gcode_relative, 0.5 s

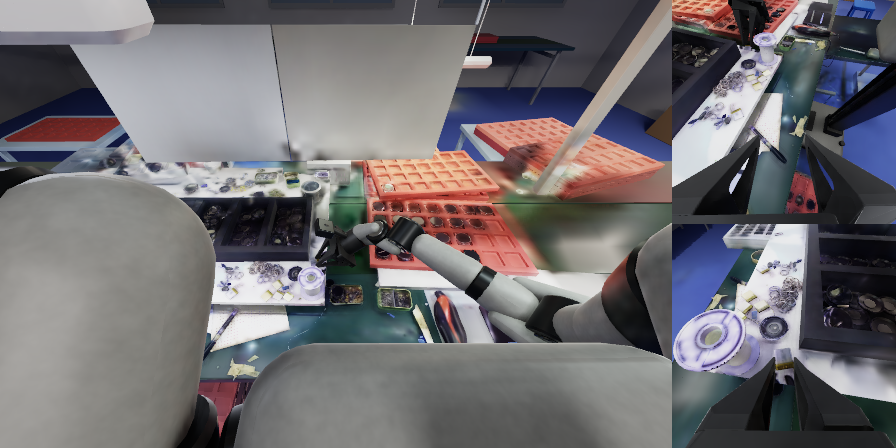R 439 103 104, -11 78 -62, 99 13 -1, 22. L 231 363 170, 26 -74 -61, -94 -34 1, 55. Base. Camera 65 60 635, 69 0 -72, 0 -100 0

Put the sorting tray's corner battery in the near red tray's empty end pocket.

T1 G91 G1 X10.6 Y-96.4 Z22.7 A0.0 B-0.6 C-7.8 S11.1
T2 G91 G1 X0.0 Y0.0 Z0.0 A0.0 B0.0 C0.0 S56.0
